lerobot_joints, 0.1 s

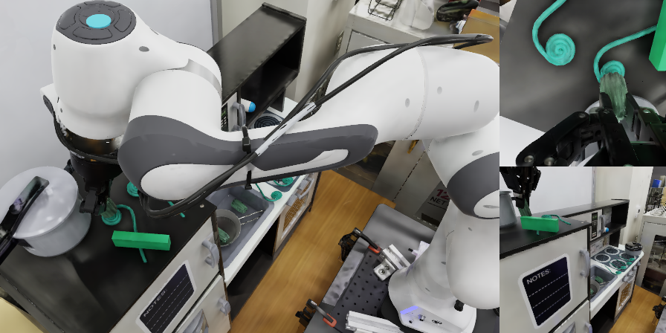R joints 14 13 21 -75 -5 105 3, 591 361 431, 25 14 -96, -49 87 0, 18. Camera 215 506 964, 31 -50 -81, -85 -53 0
{"j1.pos": 13.8, "j2.pos": 13.5, "j3.pos": 20.8, "j4.pos": -75.3, "j5.pos": -5.0, "j6.pos": 104.7, "j7.pos": 3.2, "grip.pos": 21}

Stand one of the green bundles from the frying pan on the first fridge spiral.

{"j1.pos": 13.4, "j2.pos": 13.0, "j3.pos": 20.8, "j4.pos": -76.2, "j5.pos": -4.1, "j6.pos": 105.2, "j7.pos": 2.8, "grip.pos": 0}
